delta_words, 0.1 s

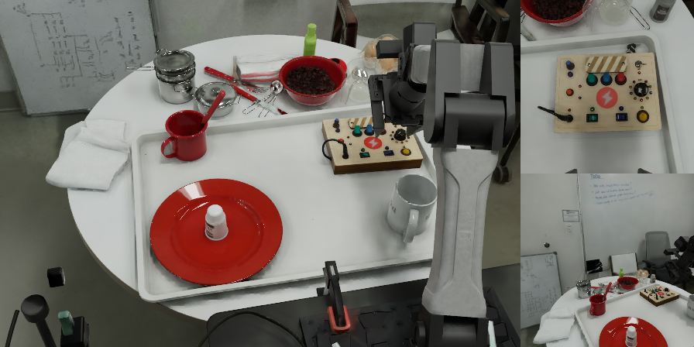R 261 794 856, -6 85 53, 100 2 9, 60. Camera 947, 0 73 69, 100 0 0

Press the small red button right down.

R right 8 up 37 away 7 tipaway 5 close 1
